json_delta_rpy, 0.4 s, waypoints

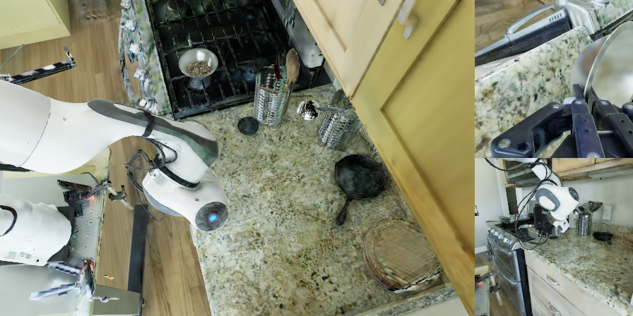R 459 148 114, -21 71 -67, 24 71 67, 7. Camera 561 -267 945, 4 44 -90, 100 -8 1

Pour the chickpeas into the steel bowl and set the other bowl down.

{"arm": {"position": {"x": 8.8, "y": -59.8, "z": -20.3}, "rotation": {"roll": -1.9, "pitch": -10.9, "yaw": 4.9}, "grip": 0.01}}
